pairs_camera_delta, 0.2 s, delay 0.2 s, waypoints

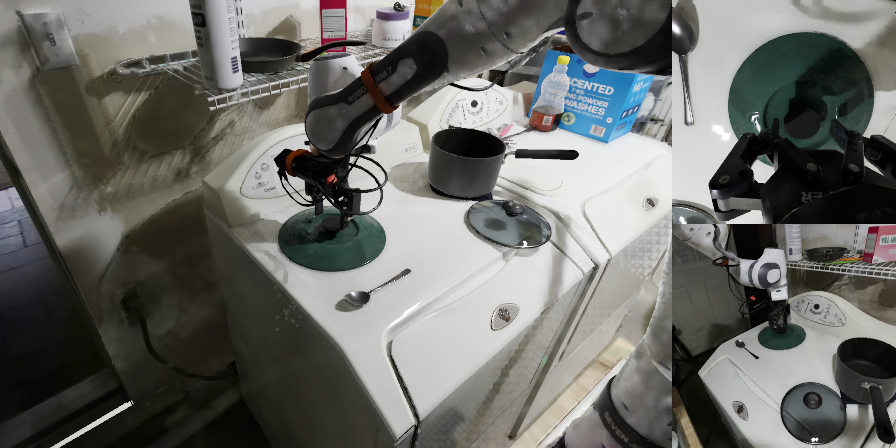R -10 -10 907, 0 81 58, -74 -39 55, 74. Camera 567, 1 -81 -58

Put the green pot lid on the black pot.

position x=+0 y=+17 z=+13 rotation rx=+0.1 ry=-0.1 rz=+0.1 grip=-40
